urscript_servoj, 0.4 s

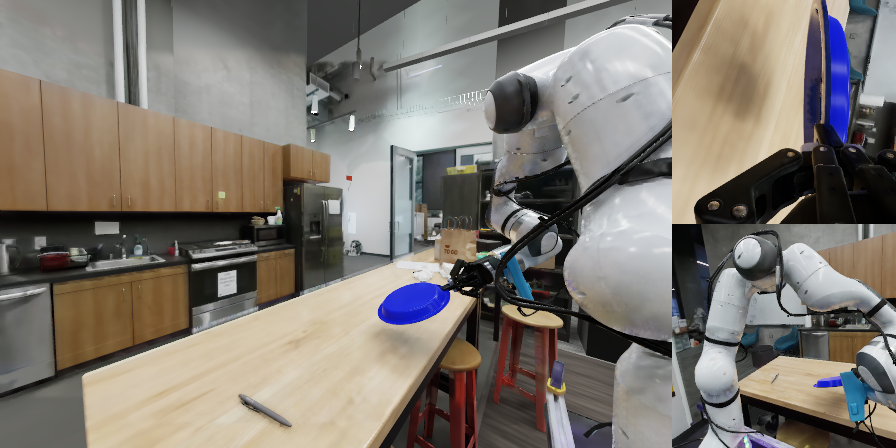R joints -42 20 -36 -127 64 88 -62, 303 -351 161, 70 57 -43, 35 26 90, 3. Camera 151 391 393, 61 -79 -6, -79 -62 2
servoj([-0.7338, 0.3436, -0.6256, -2.2122, 1.1134, 1.5437, -1.0845])
rq_move(246)

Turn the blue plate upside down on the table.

servoj([-0.8910, 0.7429, -0.5415, -2.0134, 1.2389, 1.4487, -1.3023])
rq_move(254)
